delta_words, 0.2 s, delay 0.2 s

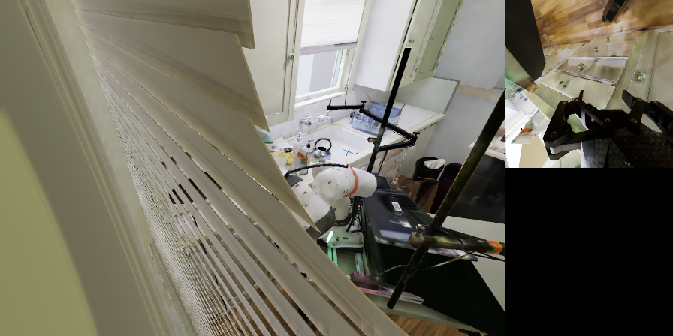R 169 1058 972, 26 69 68, -81 54 -23, 87. Camera 938, 0 56 83, 100 0 0

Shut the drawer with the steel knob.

done
